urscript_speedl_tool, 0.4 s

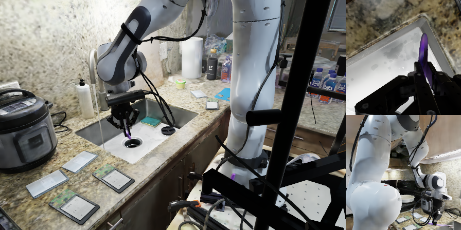R -183 491 772, 14 98 -15, -90 6 -43, 12. Camera 577, 0 47 88, 100 0 0

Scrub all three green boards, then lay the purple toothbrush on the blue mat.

speedl(in_tool([-0.241, -0.260, -0.041, -0.09, 0.10, 0.49]), a=5)
rq_move(254)
